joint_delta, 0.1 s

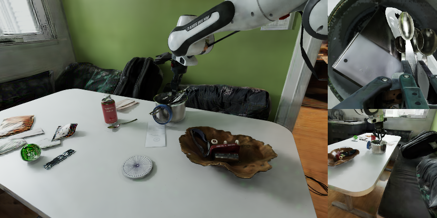R joints 10 63 -17 -53 21 128 140, 847 20 130, 23 4 -97, 51 -85 9, 13. Camera 243 572 430, 71 -56 -43, -64 -77 -4

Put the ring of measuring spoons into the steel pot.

R489551501573502486525487
